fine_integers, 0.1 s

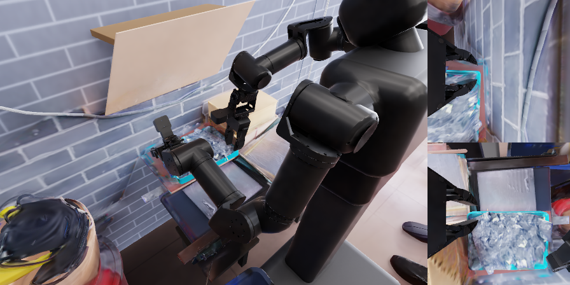R 396 82 81, 1 14 -99, 100 -9 0, 40. L 571 321 81, 81 -7 -58, -8 -100 0, 40. Camera -158 635 815, 57 -47 -68, -64 -77 0
39552,8195,8084,-22417,-20529,-1626,3996,57111,32140,8108,27572,-1115,14202,4011

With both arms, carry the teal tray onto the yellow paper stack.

39123,7983,5673,-22420,-20526,-1575,3976,56722,31998,5642,27598,-1114,14054,4016
